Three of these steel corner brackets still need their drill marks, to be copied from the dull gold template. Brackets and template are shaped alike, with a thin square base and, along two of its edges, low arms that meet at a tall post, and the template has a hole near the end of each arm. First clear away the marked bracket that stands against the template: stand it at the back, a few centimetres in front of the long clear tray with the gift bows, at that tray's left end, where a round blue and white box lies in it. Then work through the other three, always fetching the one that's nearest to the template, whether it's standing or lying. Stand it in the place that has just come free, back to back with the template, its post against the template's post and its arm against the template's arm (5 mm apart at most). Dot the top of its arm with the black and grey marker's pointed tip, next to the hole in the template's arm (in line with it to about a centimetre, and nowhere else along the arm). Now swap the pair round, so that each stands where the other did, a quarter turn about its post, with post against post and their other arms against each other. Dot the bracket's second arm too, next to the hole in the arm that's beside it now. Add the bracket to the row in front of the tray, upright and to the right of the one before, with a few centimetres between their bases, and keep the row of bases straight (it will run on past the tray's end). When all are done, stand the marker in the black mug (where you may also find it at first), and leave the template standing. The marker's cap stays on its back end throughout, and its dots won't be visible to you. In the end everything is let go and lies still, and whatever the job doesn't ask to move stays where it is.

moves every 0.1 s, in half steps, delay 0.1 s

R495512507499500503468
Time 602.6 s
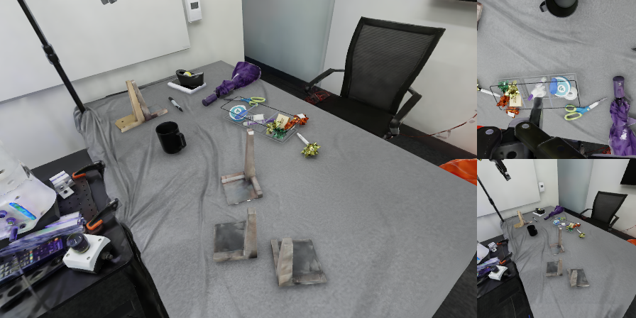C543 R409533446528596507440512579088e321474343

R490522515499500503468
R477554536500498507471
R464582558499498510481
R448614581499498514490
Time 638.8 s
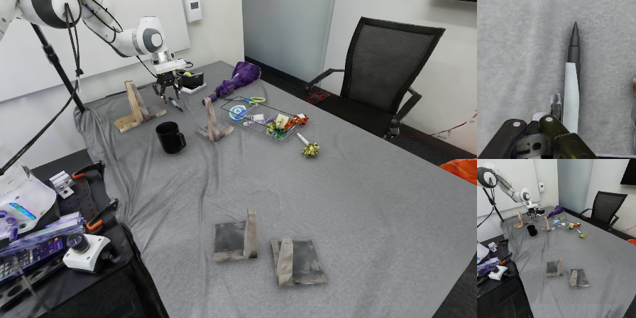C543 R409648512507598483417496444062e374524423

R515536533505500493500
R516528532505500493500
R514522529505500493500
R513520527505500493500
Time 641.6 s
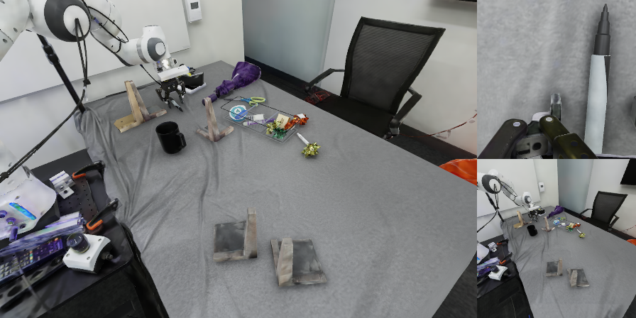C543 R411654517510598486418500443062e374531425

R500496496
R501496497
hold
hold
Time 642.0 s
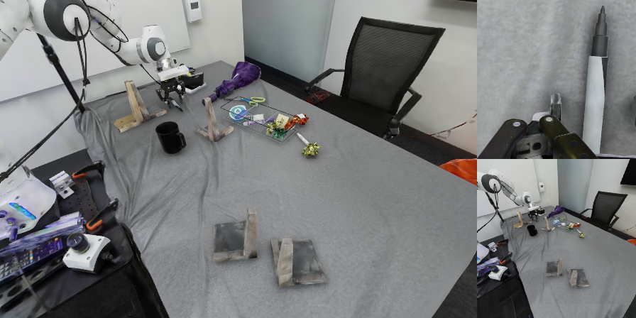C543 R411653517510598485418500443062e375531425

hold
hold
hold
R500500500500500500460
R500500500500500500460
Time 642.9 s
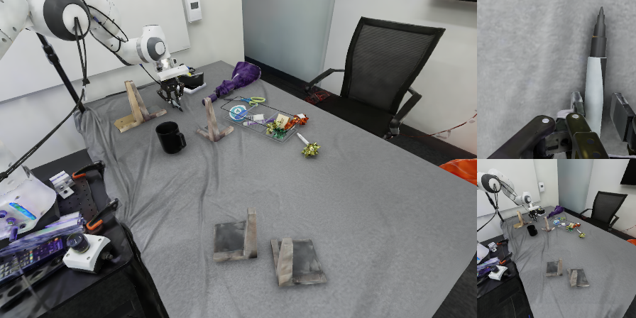C543 R411653516510598485418499443020e375531425

R500500500500500500480
R500500500500500500485
R500500500500500500485
R500500500500500500485
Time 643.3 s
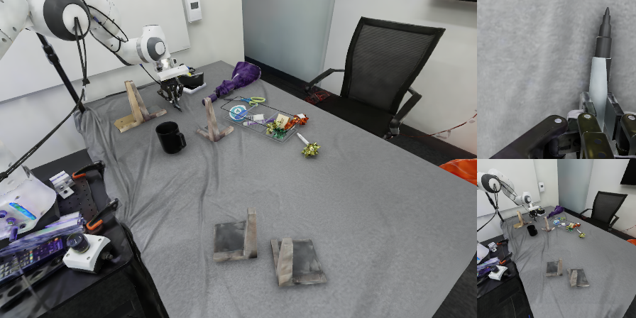C543 R411653516510598485418499443015e374529425

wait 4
R498486501502502499490
R496470500501504497490
R478432501507518489490
R462398501512532481490
R434376501523550468490
R416366498532564459490
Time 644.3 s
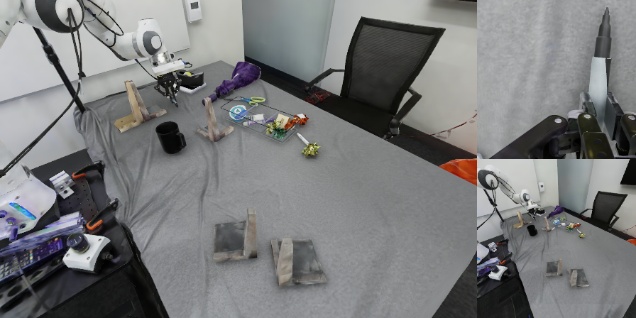C543 R407642518513598489411507455015e370521423

R401392497539576452490
R400420495545580453490
R429456493537560465490
R440478496542558469490
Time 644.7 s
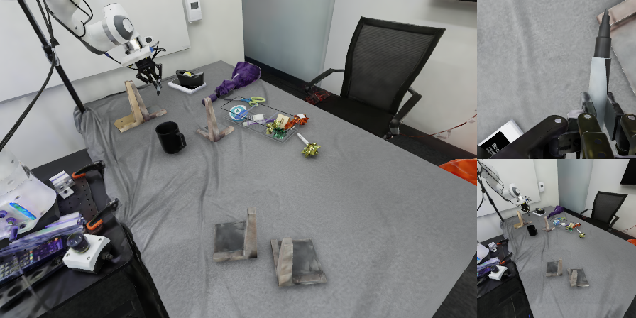C543 R391628520533594498406533493015e356507420

R468490497534542478490
R465492504541548474490
R473492506533538481490
R470488501545544478490
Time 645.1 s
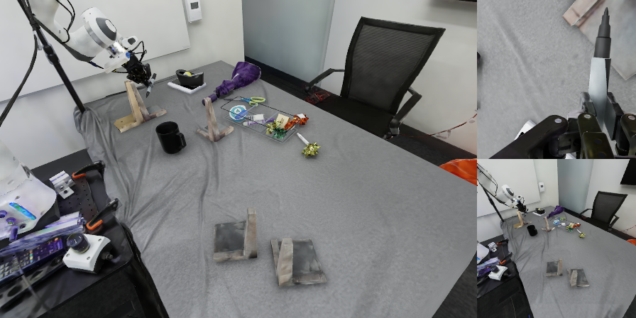C543 R385628519544590503412542522015e345503418

R477486500539532484490
R476484491549540481490
R481484490542532485490
R479482484550538483490
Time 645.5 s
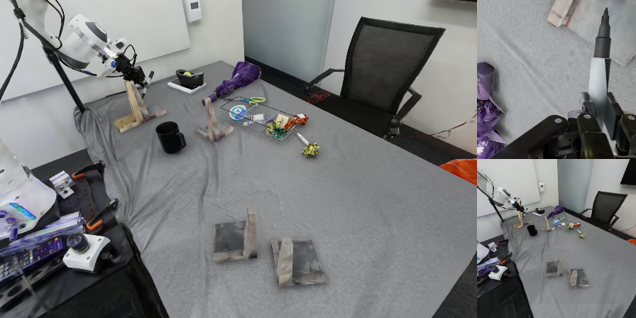C543 R382627517554584511423543548015e337502417

R483484487543530487490
R482482481551534484490
R483482487544528488490
R480482482554536485490
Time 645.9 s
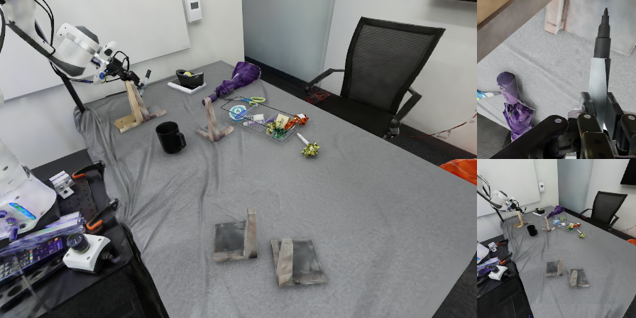C543 R380626513563575518437536569015e328500414

R481484488544528488490
R478486483557538483490
R478492483561542478490
R479498480567546475490
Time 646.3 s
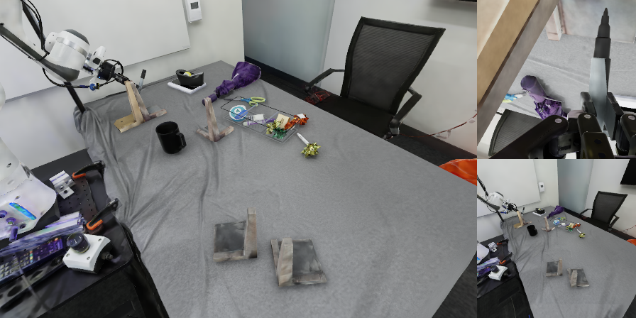C543 R377625507571567522455519588015e318501411

R482512492551534477490
R487522505536520482490
R497522518523508487490
R506516527513502490490
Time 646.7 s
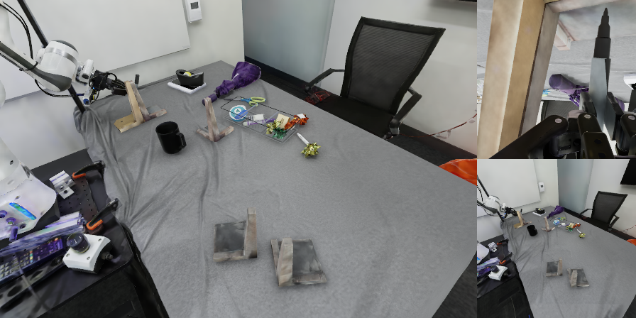C543 R374629502580557522472503596015e309505411

R507508533508498493490
R501502538506496494490
R498498540506494494490
R495498540504494495490
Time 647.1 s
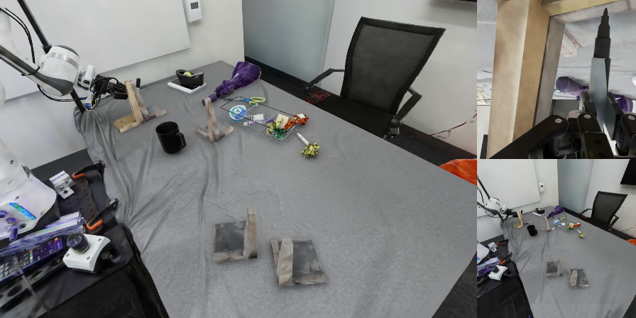C543 R375631501581555521474501596015e307507411

R495496540504494495490
R495496540504494495490
R495496540504494495490
R496496537504494495490
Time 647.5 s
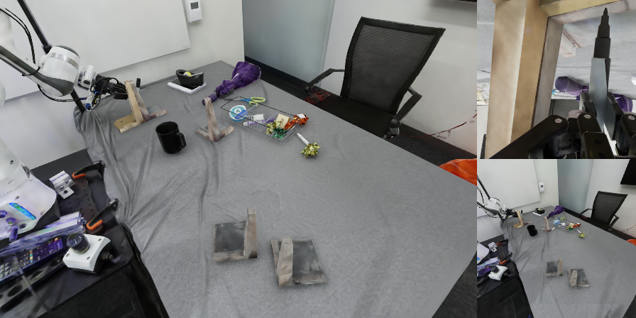C543 R375631502581555522473501596015e307508412

R496496533504494495490
R498498524
R498500513
R499500505
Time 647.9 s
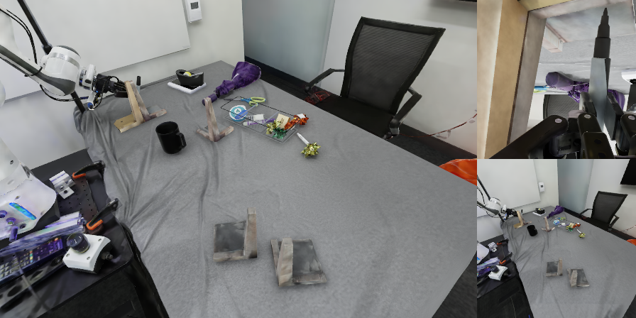C543 R375630506581553524471500596015e306510413

hold
R498498497
R498498497
R500500496
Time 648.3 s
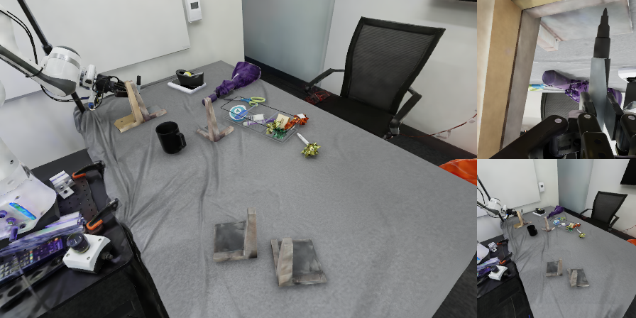C543 R374630507582552525471500596015e306510413

R500500493
R500500493
R500500493
R500500493
R500500493
R499500494
R498498497
hold
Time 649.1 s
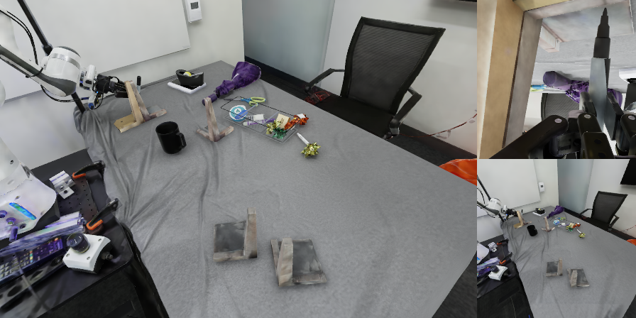C543 R375631506581552525471500596015e306510413

R499496498
R499496498
hold
hold
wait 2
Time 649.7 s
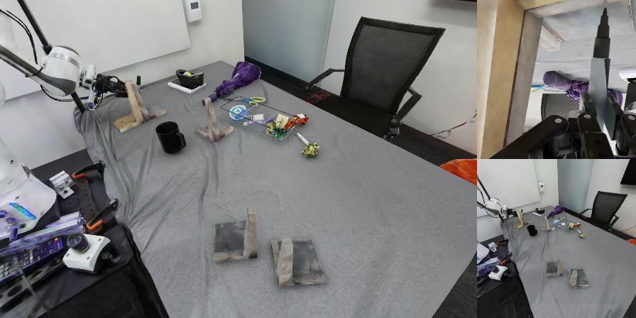C543 R375630506581553525471500596015e306510413

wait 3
R501504502
R504508502
R504512502
R505514504
R505518504
R505520504
R505524504
R504526507
R504526507
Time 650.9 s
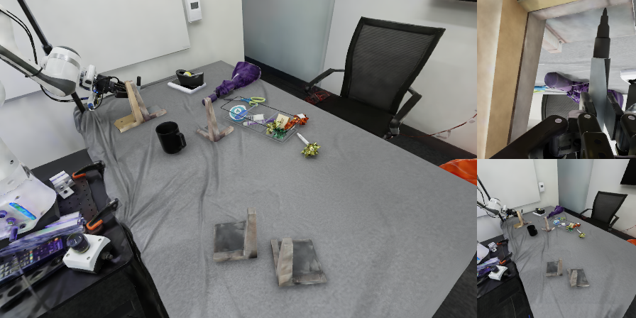C543 R375631505581553525471500596015e306510413

R504528507
R503528510
R503528510
R500500500
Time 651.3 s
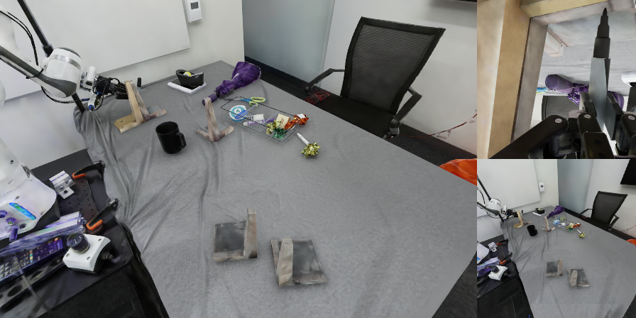C543 R375632505581553525471500596015e305511413

hold
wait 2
R499488498498500501490
R495474496496498500490
R481462483478484506490
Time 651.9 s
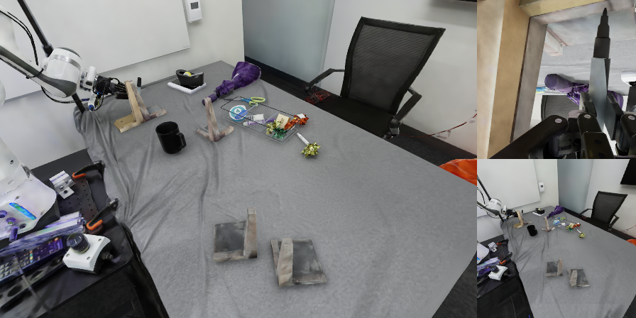C543 R375631505581553525470500596015e306509412

R469454470460472507490
R450464450440456512490
R438478437424444516490
R435496424417436520490
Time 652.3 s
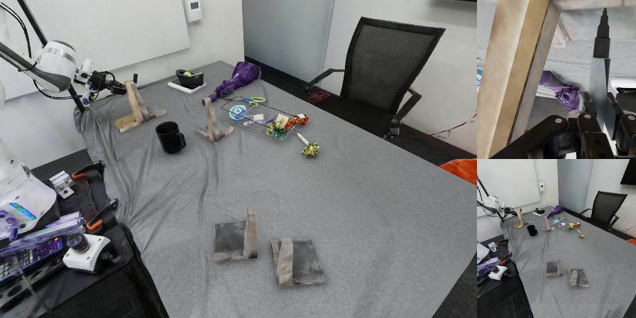C543 R369627501575561526454520587015e311501408

R440506419414432522490
R455512410414430522490
R465514404416428523490
R486518395419426524490
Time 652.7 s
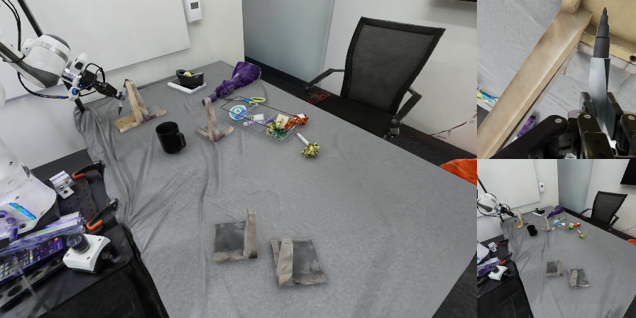C543 R361628490561577520427545551015e322490402

R501520386423424526490
R525524375430424527490
R542524369436424530490
R555526364442424531490
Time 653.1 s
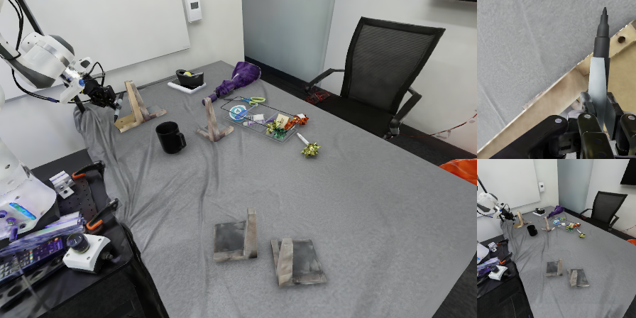C543 R363633473546588510411546501015e334484397

R561526363446424534490
R561526363451422535490
R561528365456422535490
R558532369461420536490
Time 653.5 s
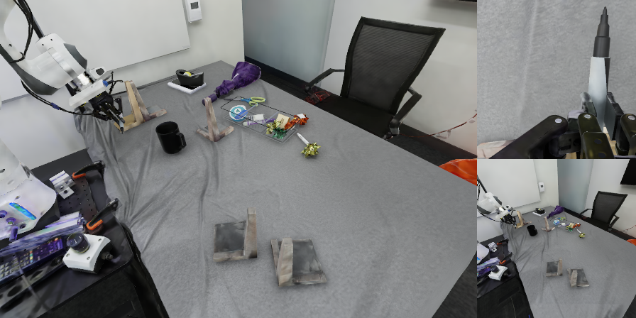C543 R373638452530595499414526457015e346481392

R559538374465420536490
R548546399474434531490
R538554422481446527490
R523554459489468518490
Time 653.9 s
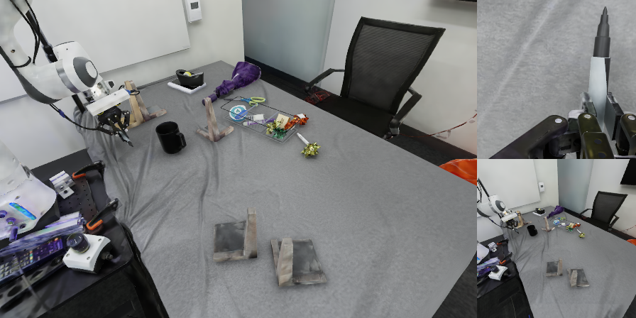C543 R380643434516598491432505427015e354480390

R511556487494482510490
R505550504497492506490
R506542510
R511532515
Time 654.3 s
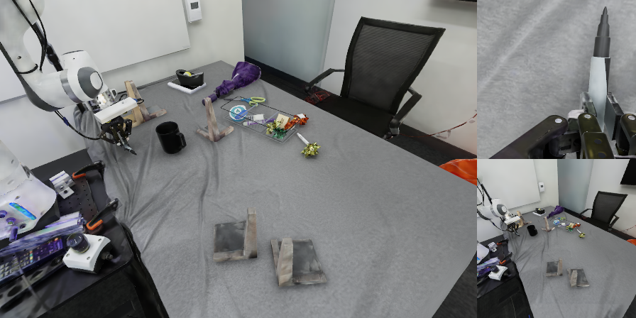C543 R380649430512599490438500422015e358482393

R514522517
R515518519
R515514519
R515514519
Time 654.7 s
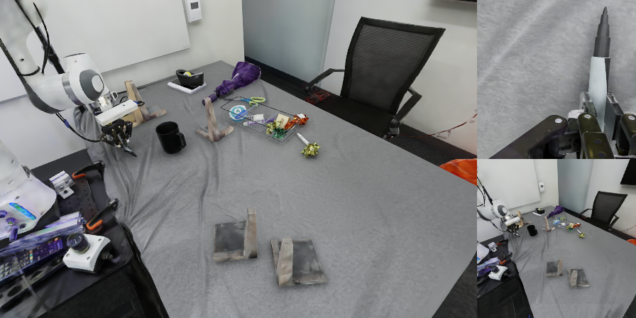C543 R380650430512599490438500422015e358484395

R514514517
R513514515
R509512508
R505508504
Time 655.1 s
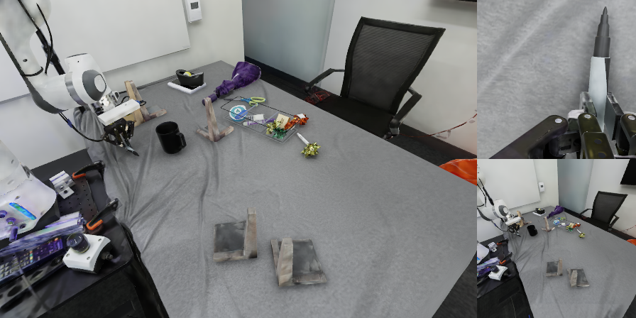C543 R381651432513599490438500421015e359485396

R503504501
hold
R499496498
R499496498
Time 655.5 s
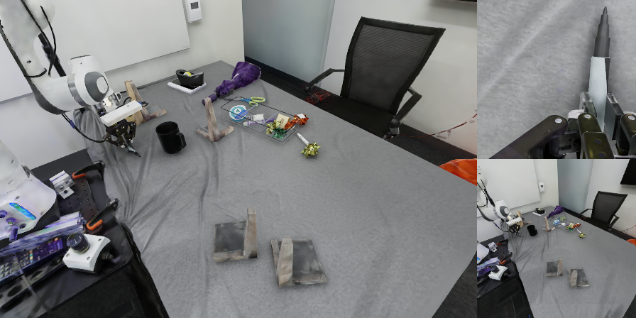C543 R382652433512599490438499421015e359486398

R499494498
R499496498
R499496498
R499496498
R499496498
R499496498
R499496498
R499496498
R499496498
R498496497
R498498497
R497498495
R498498497
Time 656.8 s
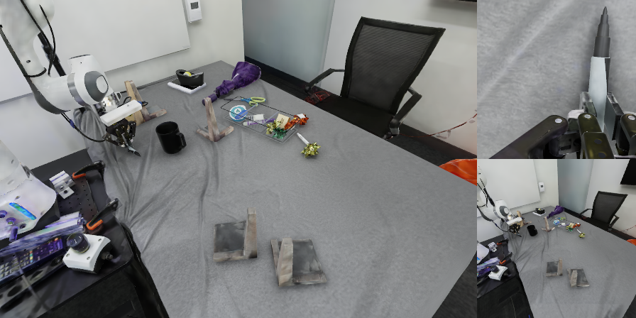C543 R382652433512599490438500422015e359485397

hold
hold
hold
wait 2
R502502499500500500540
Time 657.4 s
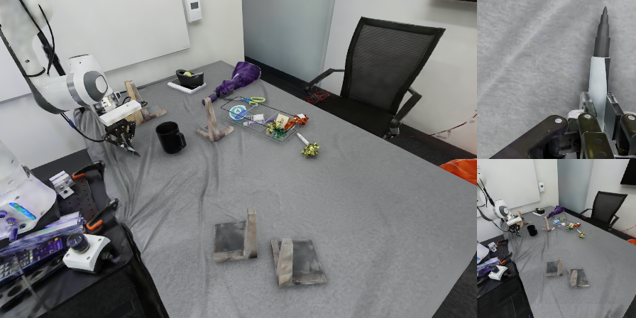C543 R381651433512599490438500422015e359485397

R502502499500500500540
R502502499500500500540
R502502499500500500532
R500502500500500500522
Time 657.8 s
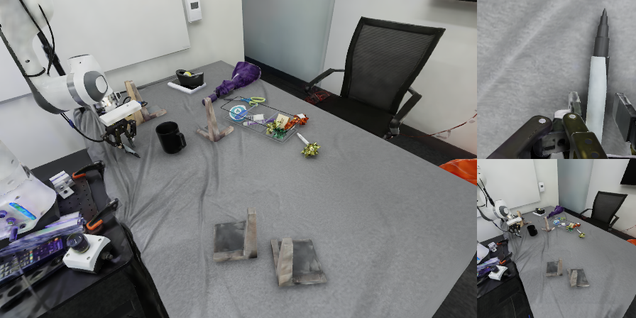C543 R382651432512599490438500422043e359485397

R500502500500500500513
hold
hold
hold
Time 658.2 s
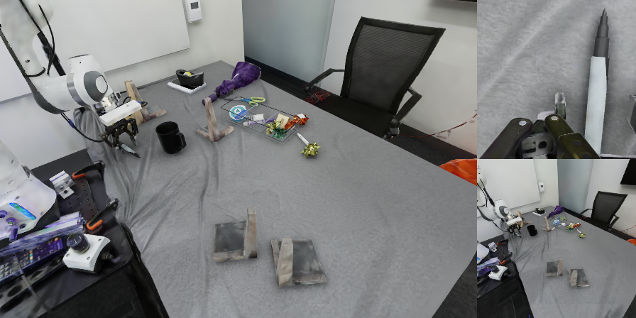C543 R382651432512599490438500422056e359485396

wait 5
R501488502
R500474504500502500500
R502436520502516499500
R503400533504528500500
R505366560506546499500
R506346578511560498500
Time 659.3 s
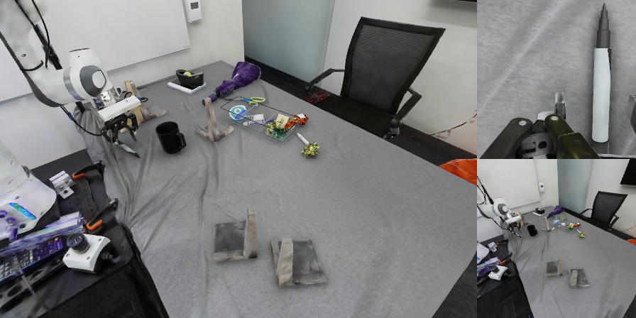C543 R382643437510599491429501430056e358481389

R500348595511574498500
R492360606512584500500
R476386614512592500500
R462410622511596503500
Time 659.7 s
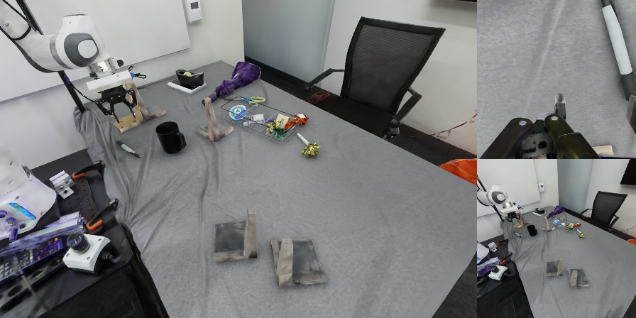C543 R382622452508600495408505462056e352475378

R448434625509600504500
R439448630507604505500
R458454626507606508500
R476460622505608509500
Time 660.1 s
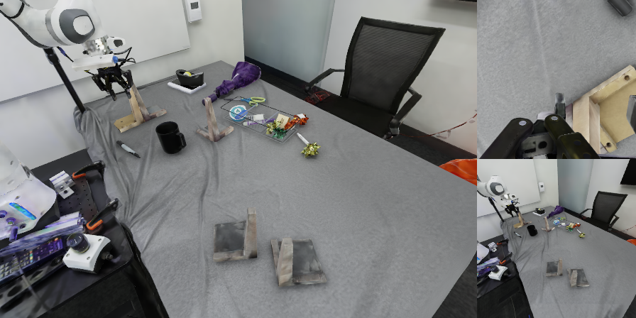C543 R376611469505600499401505510056e350475378

R509468611503608510500
R531476602503608512500
R536506586502594511500
R537534571499580510500
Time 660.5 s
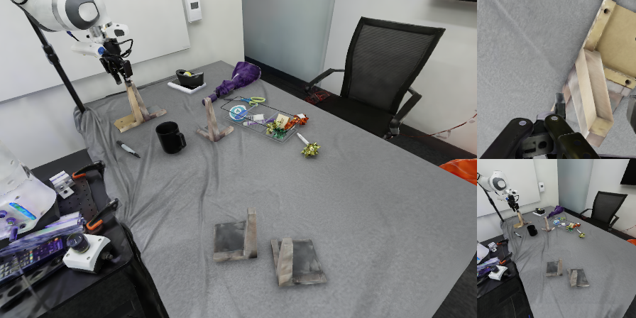C543 R379605482500600503418499558056e352477384

R524554549497554506500
R511562535497534506500
R502546527498520504500
R497528523499514503500
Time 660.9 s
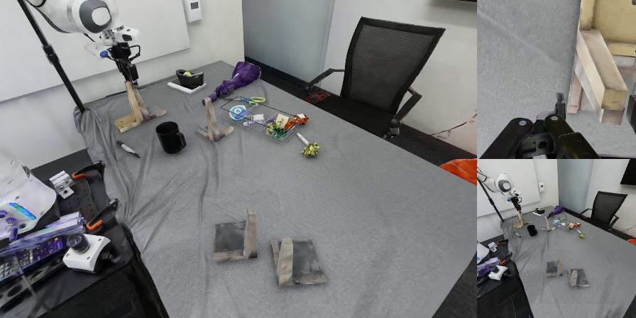C543 R382612486498600502431497573056e354480390

R498512520499510503500
R498504520501508502500
R497504518501508502500
R497504515500508500500
